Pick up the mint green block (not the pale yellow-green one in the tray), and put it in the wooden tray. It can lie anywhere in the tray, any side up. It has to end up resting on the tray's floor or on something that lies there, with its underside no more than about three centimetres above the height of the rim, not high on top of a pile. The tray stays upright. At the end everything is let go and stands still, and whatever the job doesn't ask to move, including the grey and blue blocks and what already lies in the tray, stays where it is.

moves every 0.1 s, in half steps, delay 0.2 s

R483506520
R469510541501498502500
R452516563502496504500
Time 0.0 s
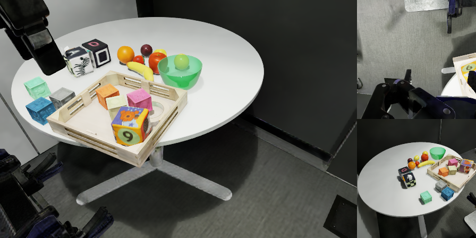C542 R466530306522597492434521572084e350445250

R440518576503498505500
R434520581503498505500
R451514557
R451514557501500506500
R448516561501500506500
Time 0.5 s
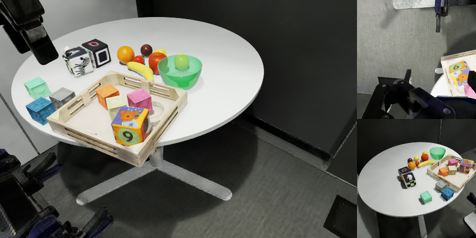C542 R457534319521598493431520570084e352445249

R440520571502500508500
R451516554501502506500
R451516557501502506500
R449518562501500506500
R444520574502500508500
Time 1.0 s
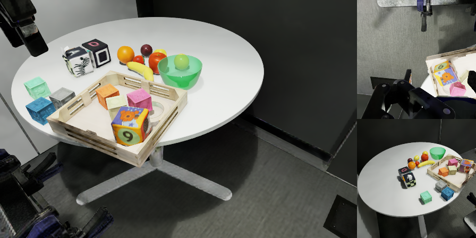C542 R449536328519598494429518569084e354444248

R457514560
R460514566503500505500
R457514574
R449518585505500504500
R460512570
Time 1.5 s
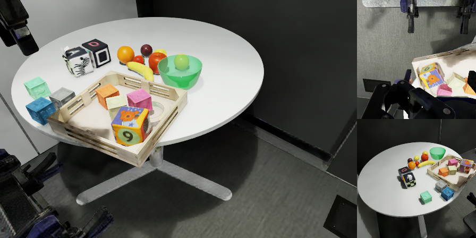C542 R440540337516599494428515567084e358441250

R458514571503500505500
R456516577504500507500
R447520586504500507500
R460516570503500505500
R459518573503500505500
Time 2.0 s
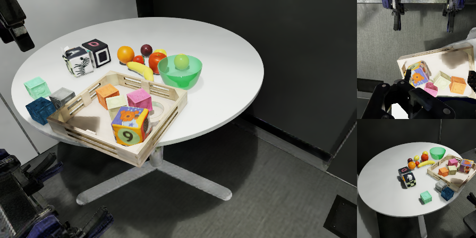C542 R431544348514599496426513566084e363438254

R454520577503500505500
R446524586504500507500
R457518569503500505500
R456520572502500508500
R453522576502500508500
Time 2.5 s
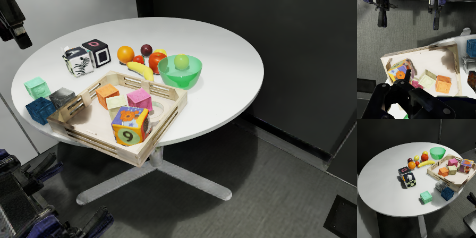C542 R423548359512599496424511564084e368435262

R444526587504500507500
R456522572503502505500
R453526574504502507500
R452528577502502508500
R443532586503500510500
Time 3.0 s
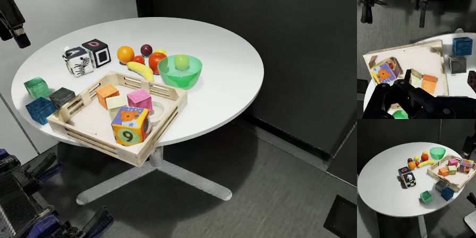C542 R415553369510599497422509562084e373433271

R455524570502500508500
R452528572502500508500
R451532575504502507500
R444536583504500507500
R454528568503502505500
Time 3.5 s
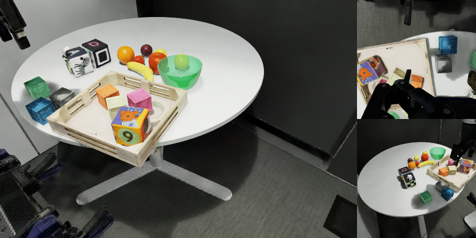C542 R407558379506600498421507561084e378432281

R455532570501500506500
R457536574
R452542581503498505500
R462534567
R462540567
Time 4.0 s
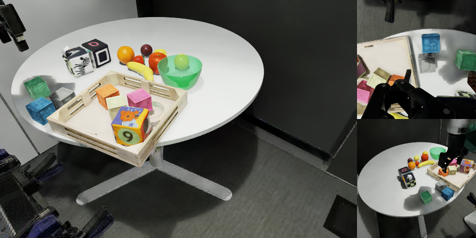C542 R397565391502600499420503559084e384433293

R462544571502500504500
R455550579
R461540565
R461546565
R464550566
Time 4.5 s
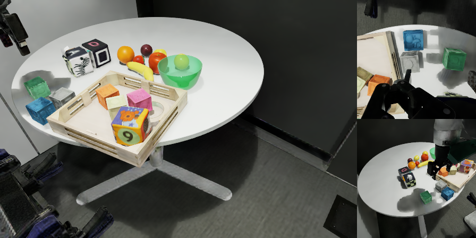C542 R391572399501600499419501558084e389436304

R463552568
R469544558
R477542552
R484536547
R488532542
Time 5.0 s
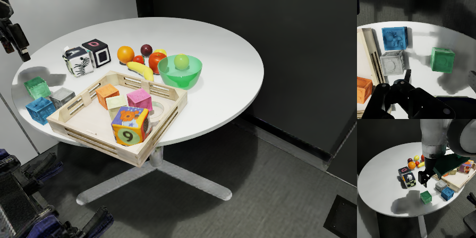C542 R384580407500600499419500558084e394441315

R489528539
R491524536
R495516530
R499514528
R499514525
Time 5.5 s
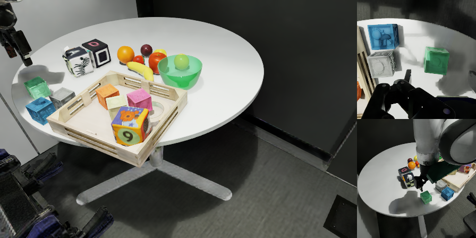C542 R382585410499600498419500558084e395445321

R498514526
R498516526
R497514524
R500510522
R501504520
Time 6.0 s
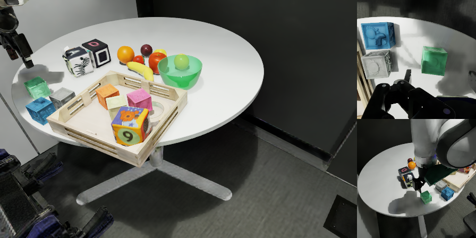C542 R381588412499600498419500559084e396446324

R503500519
R505500518
R503500514
R502500508
R500502504
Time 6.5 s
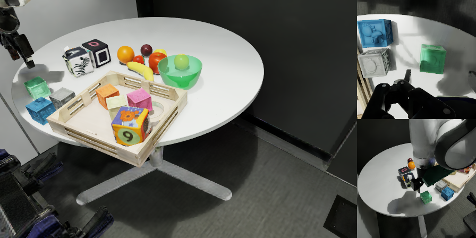C542 R381588414500600499419500559084e396447325

hold
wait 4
R500516496
R498534492501504502500
R497564490501508502500
R499580489501510502500
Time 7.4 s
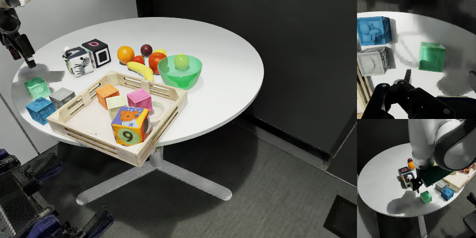C542 R381590415500600500420500560084e396449327

R498576487498510501500
R497568490498506501500
R497554495
R498544501
R500532504500502500500
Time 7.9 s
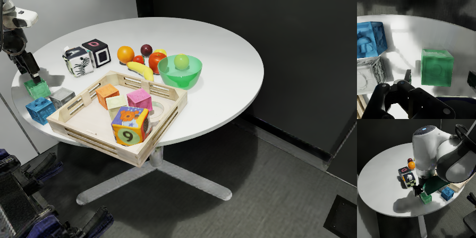C542 R381603413500600499423500563084e397454333

R500528504
R500522504
R500520504
R500520504
R500518504
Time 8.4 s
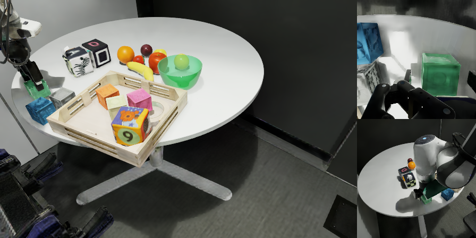C542 R381609413500600499423500564084e397458337

R499516503
R499516503
R499512503
R499506503
R501502502502502499460
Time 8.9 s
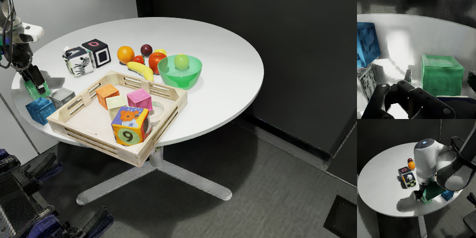C542 R380612413500600499423500564084e397460338

R501500502502502499460
R501500502500502500460
R500500500500500500460
R500498500500500500460
R500498500500500500460
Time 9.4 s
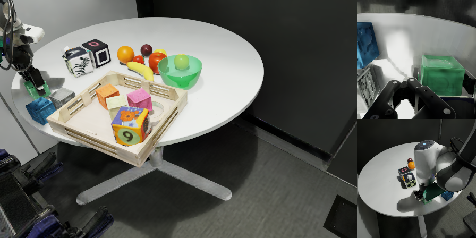C542 R381612413500600500423500564055e397460339

R500500500500500500460
R500500500500500500460
R500500500500500500460
hold
hold
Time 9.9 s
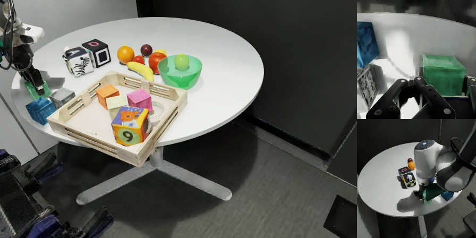C542 R381612413500600500423500564048e397459338

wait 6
R500474500
R500448500
R503404496
R506366490
R524344468496494502490
R540336446496488500490
R569358415494482501490
R587380394494480501490
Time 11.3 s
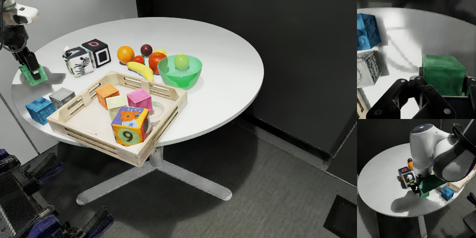C542 R382594417500600503423498564048e396451329

R591416388494480501490
R587442390494482501490
R577458395494484501490
R570470399494484501490
R568474404496484500490
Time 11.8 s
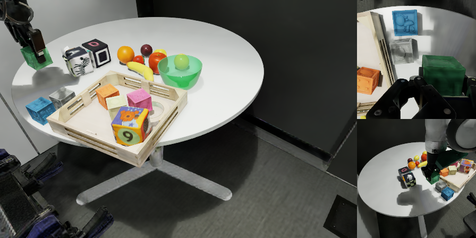C542 R401579404500600502417499556048e396439312

R569476406496484502490
R572480409498484501490
R572482413498484501490
R567486421498486501490
R546488436501488502490
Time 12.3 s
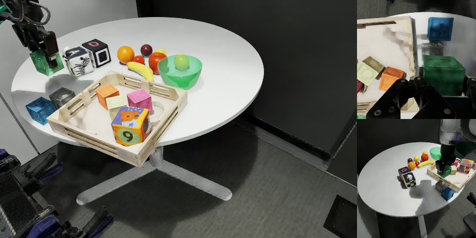C542 R415577392500600500413501550048e395436304

R537490445501490502490
R529490451501490502490
R527492457503492501490
R525492460504492503490
R521492462504494503490
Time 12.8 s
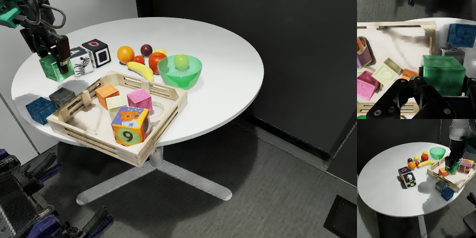C542 R422577385501600499412501547048e395435301

R513492469504494503490
R512492471
R510492472
R512492471
R514492470
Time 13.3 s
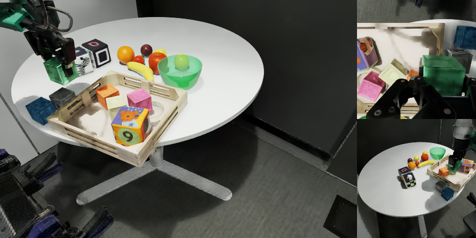C542 R425577383500600499411501546048e395435300

R512492471
R508492476
R502492479
R499492480
R497492481
